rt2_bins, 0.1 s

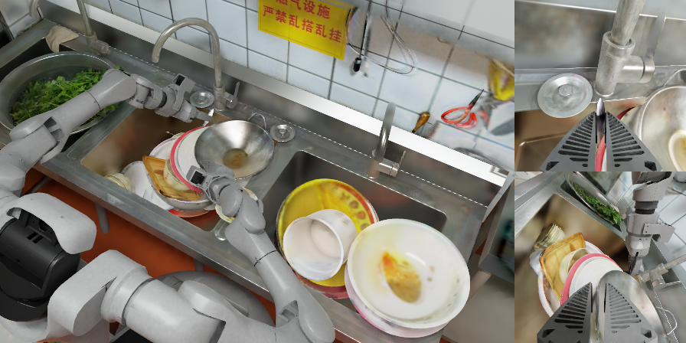R 516 123 280, 46 71 -53, 79 -7 61, 23. L 748 265 222, 62 -23 -75, -19 -97 15, 15. Camera -174 -462 1418, 53 30 -79, 50 -86 1

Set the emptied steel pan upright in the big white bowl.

0 128 128 128 128 128 128 203 128 128 128 128 128 128 255
